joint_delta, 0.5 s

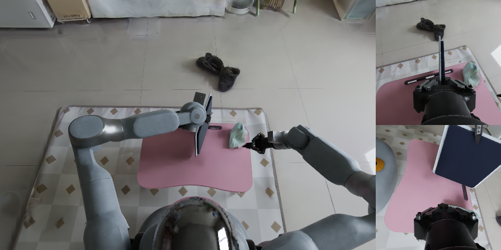R joints 32 26 -95 89 39 6 -41, 501 -229 147, 20 58 -79, 97 0 25, 0. L joints -30 -66 71 -93 -142 24 -59, 599 -26 241, 50 -16 -85, -26 -96 3, 16. Camera -19 8 1241, 50 3 -87, 5 -100 -1

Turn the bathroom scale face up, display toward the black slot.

R503499500499503500501500 L440565578512764675869484
